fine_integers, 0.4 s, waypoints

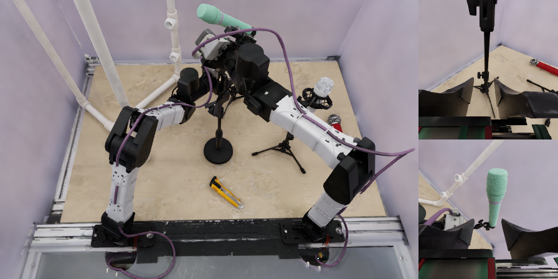R 453 -35 405, 94 33 0, 21 -59 78, 70. L 517 -50 181, 65 -76 -2, -76 -65 2, 50. Camera -176 29 964, 48 -1 -88, -2 -100 0
45298,-3502,40456,16180,11459,19121,6978,51696,-5022,18117,17333,-7745,16782,4989

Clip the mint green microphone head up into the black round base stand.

45529,-3136,41875,15597,11250,19037,7024,51862,-5292,18811,17137,-7867,16916,4990
